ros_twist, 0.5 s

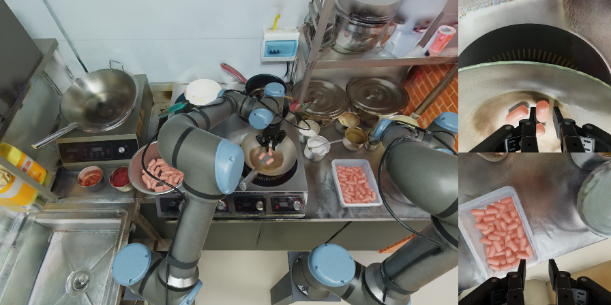R 379 -681 235, -1 0 -100, -34 -94 0, 35. L 526 -177 191, -17 -5 -98, 25 -97 1, 26. Camera -148 -10 1183, 55 2 -84, 1 -100 -2

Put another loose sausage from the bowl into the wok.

right_twist: {linear: {x: 0.000, y: 0.000, z: 0.000}, angular: {x: 0.00, y: 0.00, z: 0.00}}
right_gripper: {position: 0.035}
left_twist: {linear: {x: 0.003, y: 0.179, z: 0.152}, angular: {x: 0.06, y: -0.01, z: 0.03}}
left_gripper: {position: 0.026}
